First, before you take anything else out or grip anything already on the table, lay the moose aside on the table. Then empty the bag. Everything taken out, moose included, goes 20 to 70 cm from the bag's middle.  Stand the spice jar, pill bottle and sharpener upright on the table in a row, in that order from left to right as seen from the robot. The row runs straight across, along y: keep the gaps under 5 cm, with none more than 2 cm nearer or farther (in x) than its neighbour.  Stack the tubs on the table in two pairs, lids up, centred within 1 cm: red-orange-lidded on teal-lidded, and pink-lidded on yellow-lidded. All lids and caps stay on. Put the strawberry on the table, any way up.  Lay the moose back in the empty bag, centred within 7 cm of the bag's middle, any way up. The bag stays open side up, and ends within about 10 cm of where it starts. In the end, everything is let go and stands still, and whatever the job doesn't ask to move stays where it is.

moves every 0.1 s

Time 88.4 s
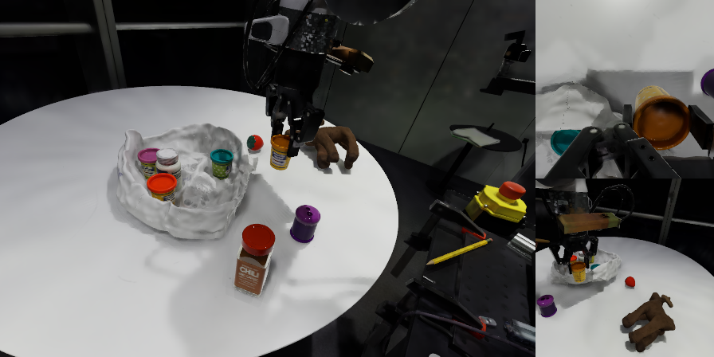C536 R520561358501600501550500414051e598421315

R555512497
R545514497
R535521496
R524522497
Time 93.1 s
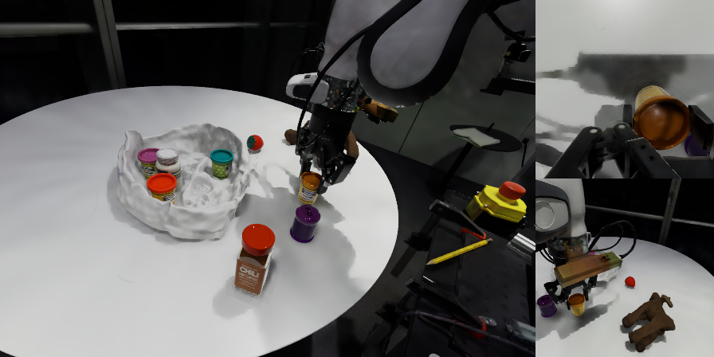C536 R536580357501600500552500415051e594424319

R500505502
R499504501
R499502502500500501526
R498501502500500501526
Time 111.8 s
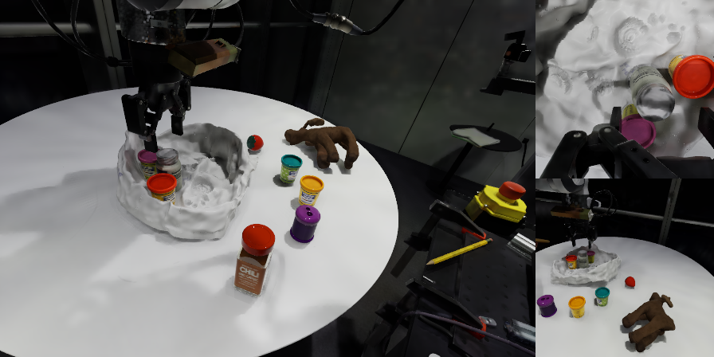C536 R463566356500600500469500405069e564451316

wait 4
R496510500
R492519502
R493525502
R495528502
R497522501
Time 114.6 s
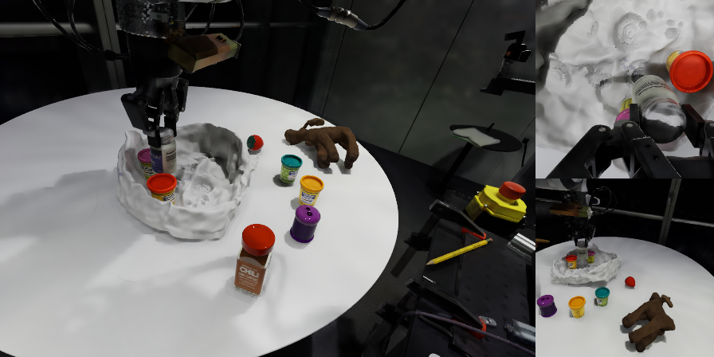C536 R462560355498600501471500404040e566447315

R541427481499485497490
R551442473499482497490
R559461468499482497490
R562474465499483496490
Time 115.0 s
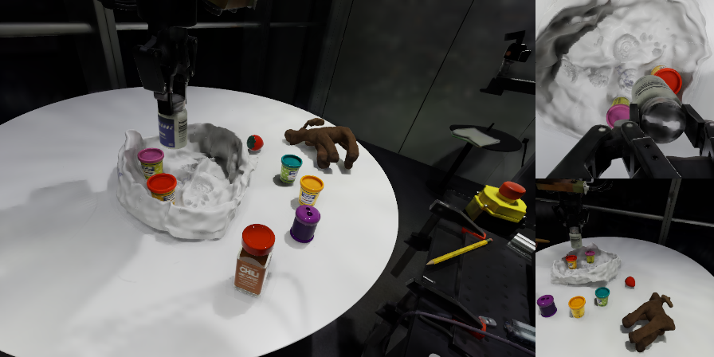C536 R471544350499600501484501401040e577434312

R558482468499485497490
R555485470499486499490
R553487472499486500490
R553488472499486500490
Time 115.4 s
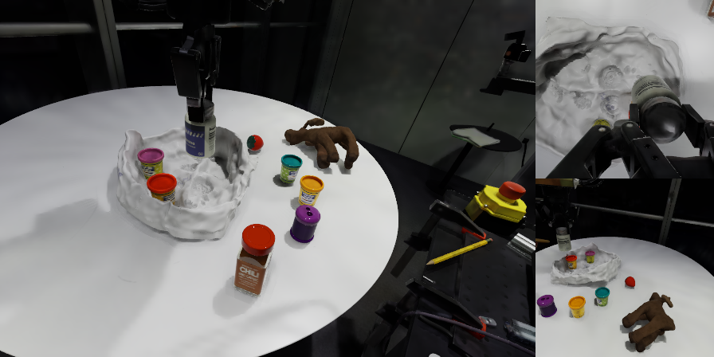C536 R484542341501600500495500400040e587425308

R554489472499486501490
R554490471500486501490
R552491472500486501490
R552493471500486501490
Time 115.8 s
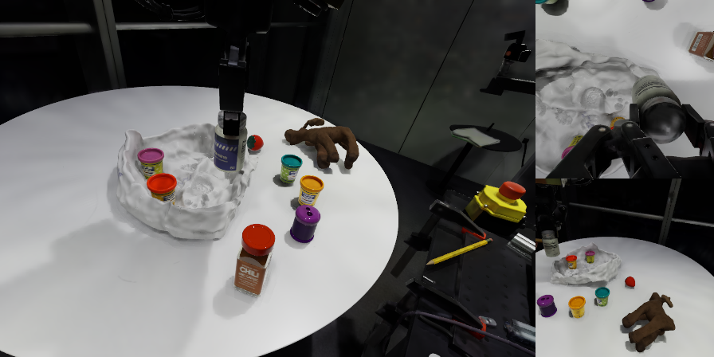C536 R497541333502600500506500400040e597419306

R551495471500486501490
R549497473500486502490
R546506475500485502490
R543514477500484502490
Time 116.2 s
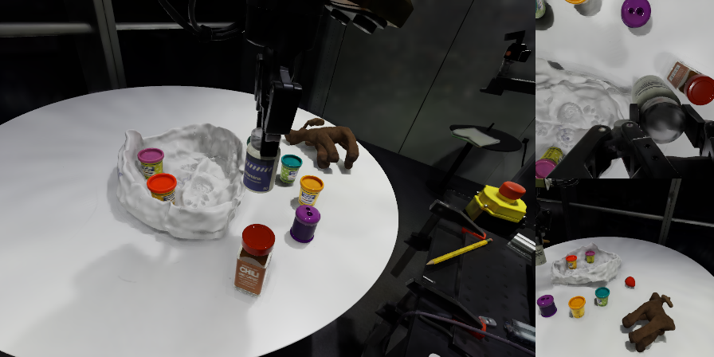C536 R509544324501600500517500402040e606415304

R537517480500485501490
R526526487500486501490
R516533493500486501490
R508535498500487501490
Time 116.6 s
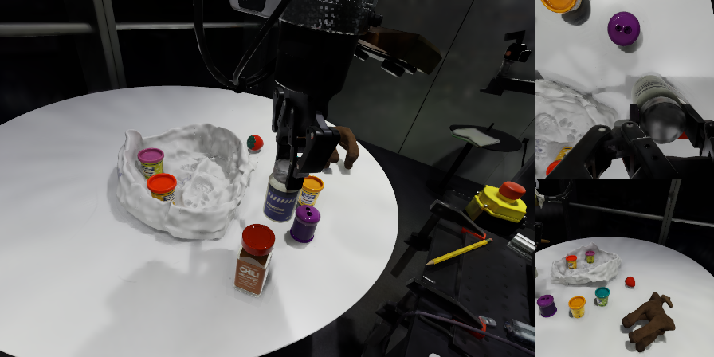C536 R516552320501600500529500404040e608415303

R503538500500490500490
R499537501500492500490
R498534501499494500490
R497523502499495500490
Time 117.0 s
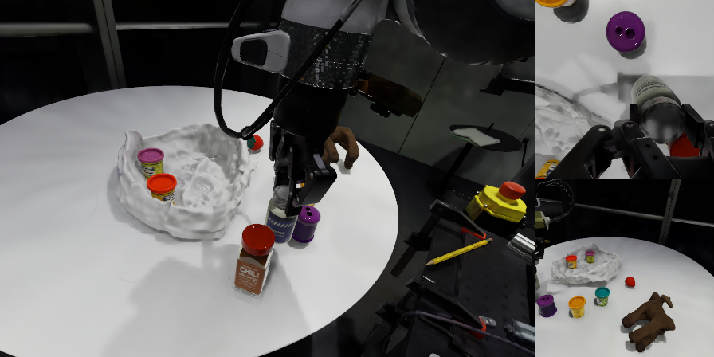C536 R517563320501600501534500406040e601417304

R498518502499496500490
R497513501499497501490
R497511501
R498511501
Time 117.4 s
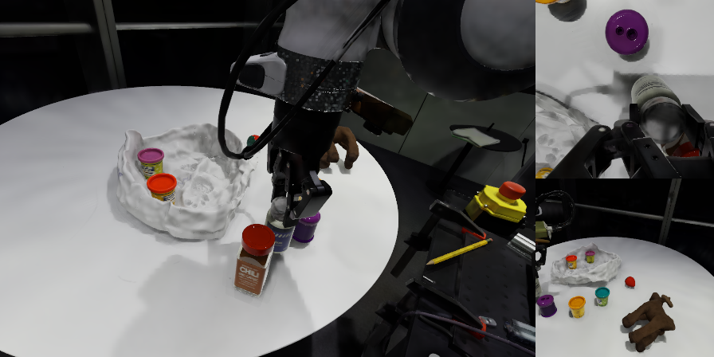C536 R517568320501600501535501406040e597419304

R499508501
R501507501
R503506500
R505505500
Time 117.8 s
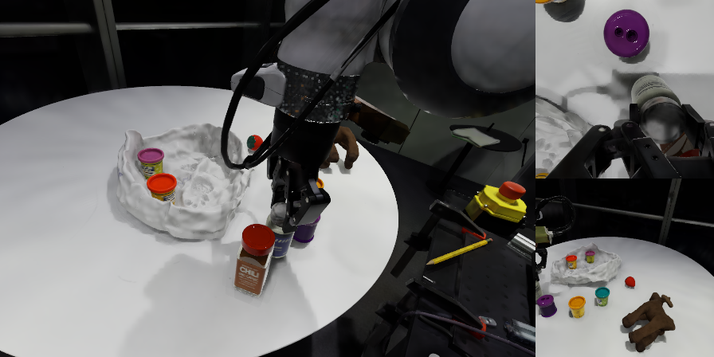C536 R518571319501600501536501407040e595420304

R506505500
R504503500
R502501501
hold
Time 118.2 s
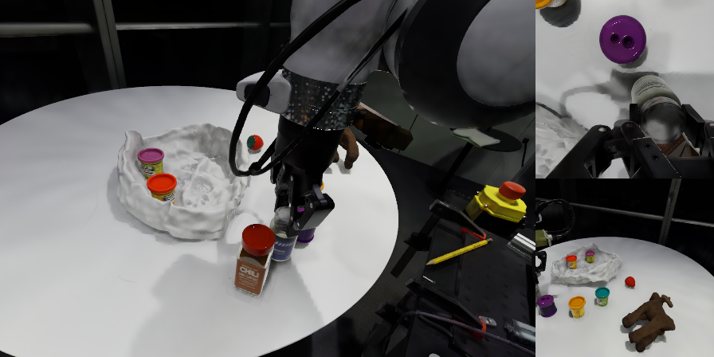C536 R519572319501600501536501407040e595420304

R499498501
R499498501
R499498501
R499498501
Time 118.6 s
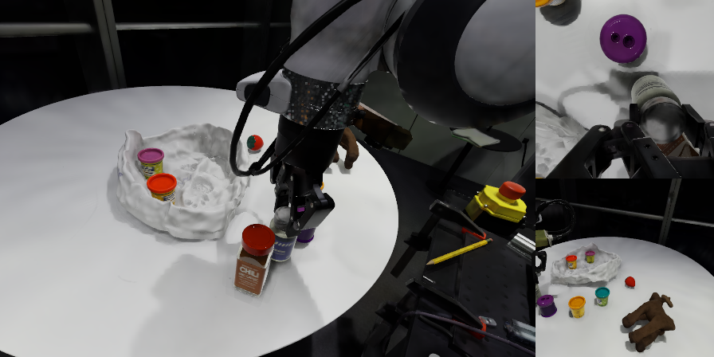C536 R519572319500600501537500407040e595420304

R500498501
hold
hold
hold
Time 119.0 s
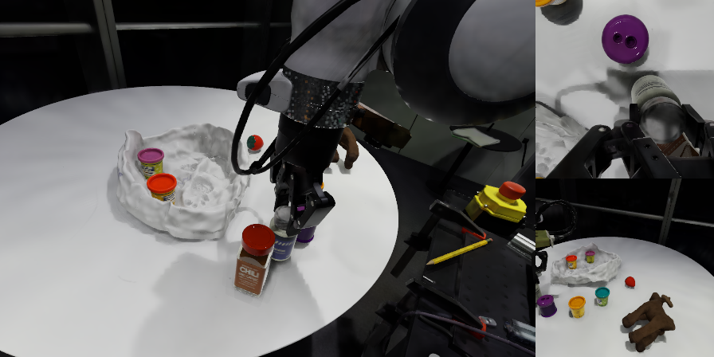C536 R519572319500600500537500407040e595420305

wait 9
R499504500
R497508501
R498509501
R499511500
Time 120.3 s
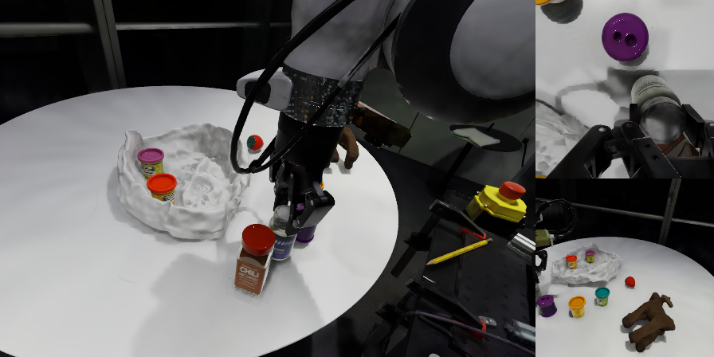C536 R519572319500600500537500407040e595420305

R499511500
R499511501
R498510501500500500526
R497508501500500500526
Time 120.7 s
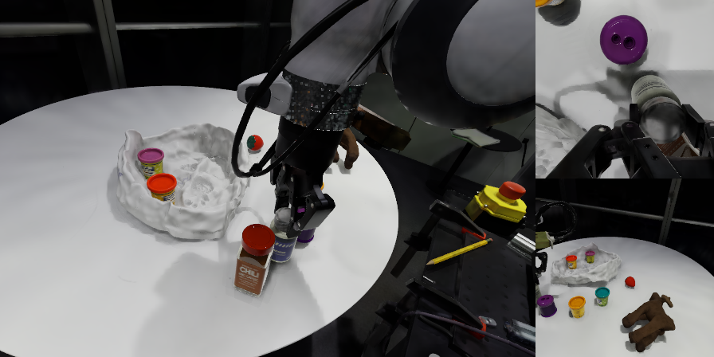C536 R519573319501600500537499407044e594421305

R497508501500500500526
R497507501500500500518
R497507501500500500509
R497507501
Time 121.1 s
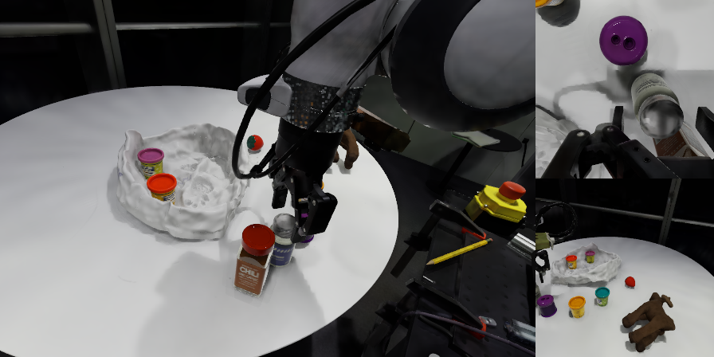C536 R520573319501600500537499407066e593421305

R497505501
R496503500
R496501500
R497499500
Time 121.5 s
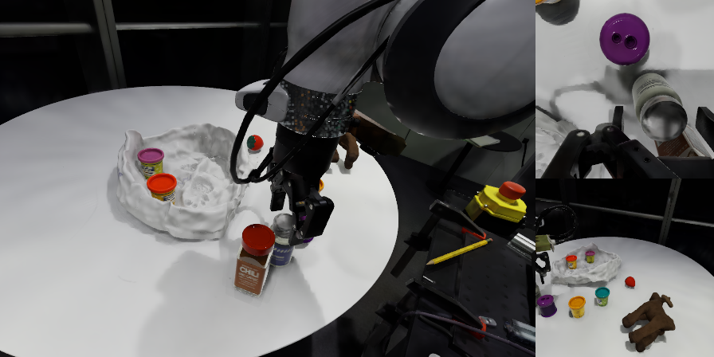C536 R519575319501600500537500407066e592422305

hold
hold
R506488499
R511476498
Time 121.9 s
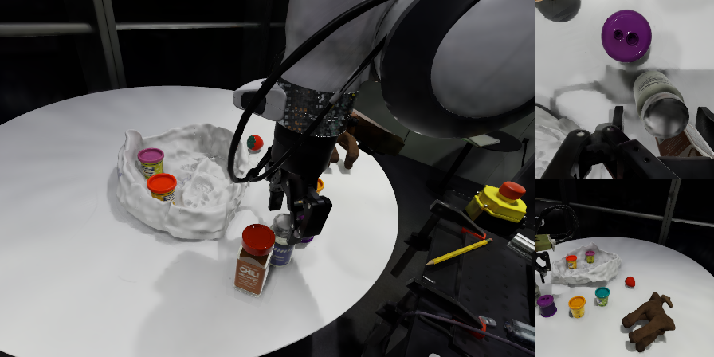C536 R518574320500600500537500407066e593421305

R506457501500497500500
R503439503500494499500
R491443509500492499500
R479453514501491499500
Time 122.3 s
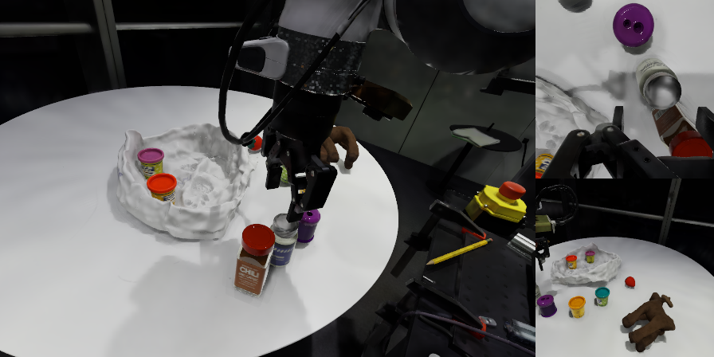C536 R515562321499600499542500409066e599418304

R470468518501491499500
R476484515501493497500
R472495517501493497500
R468503518501493496500
